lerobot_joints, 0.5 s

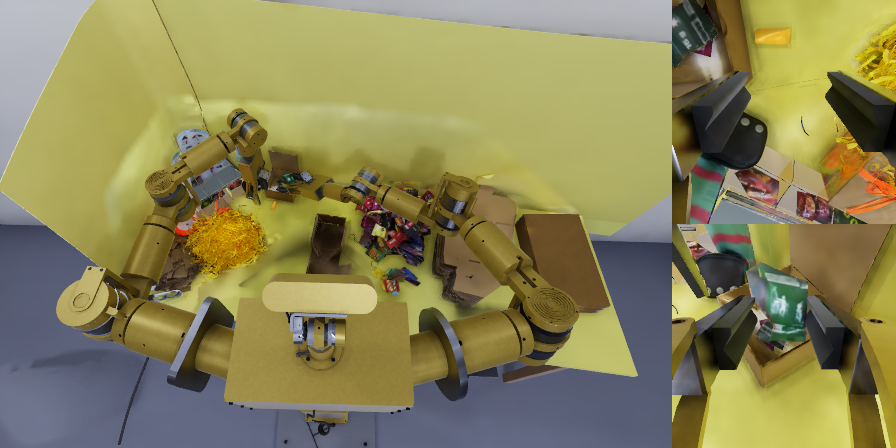R joints -19 96 12 -36 52 30 21, 622 154 93, 55 61 -57, 73 -69 -3, 37. L joints 0 79 -1 -41 -88 92 60, 564 257 77, 0 0 -100, -96 28 0, 57. Camera -174 -20 1198, 49 0 -87, 2 -100 1
{"right_j1.pos": -18.8, "right_j2.pos": 96.1, "right_j3.pos": 12.2, "right_j4.pos": -35.7, "right_j5.pos": 52.1, "right_j6.pos": 29.8, "right_j7.pos": 20.5, "right_grip.pos": 41, "left_j1.pos": -0.2, "left_j2.pos": 79.4, "left_j3.pos": -1.4, "left_j4.pos": -41.4, "left_j5.pos": -88.2, "left_j6.pos": 91.8, "left_j7.pos": 60.2, "left_grip.pos": 62}

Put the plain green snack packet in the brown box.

{"right_j1.pos": -22.1, "right_j2.pos": 102.4, "right_j3.pos": 20.5, "right_j4.pos": -19.1, "right_j5.pos": 61.3, "right_j6.pos": 23.2, "right_j7.pos": -0.5, "right_grip.pos": 30, "left_j1.pos": -0.2, "left_j2.pos": 79.4, "left_j3.pos": -1.4, "left_j4.pos": -41.4, "left_j5.pos": -88.2, "left_j6.pos": 91.8, "left_j7.pos": 60.2, "left_grip.pos": 61}
